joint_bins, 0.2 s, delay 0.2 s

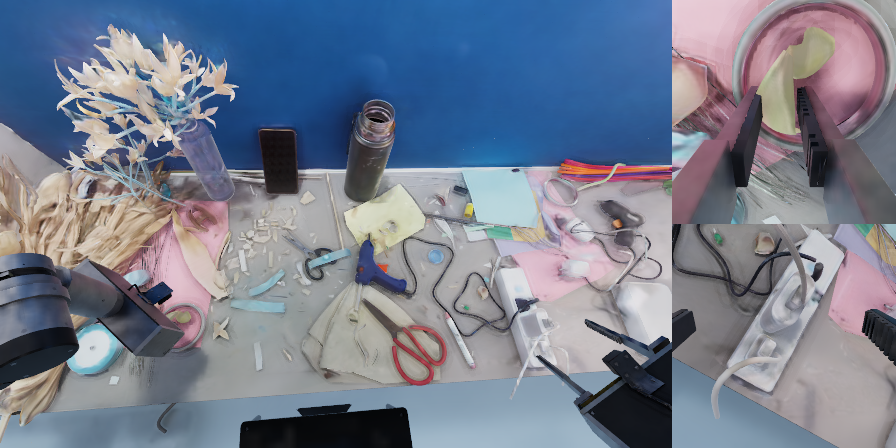R joints 99 -57 -76 -138 39 111 -19, 309 -393 134, 57 1 -82, 49 -81 32, 92. L joints -123 -68 146 -105 -40 104 -20, 398 300 34, 0 1 -100, -64 -77 -1, 18. Camera 306 22 622, 43 -8 -90, -7 -100 6

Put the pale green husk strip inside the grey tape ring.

128 128 128 128 128 128 128 255 129 127 128 129 129 127 129 0
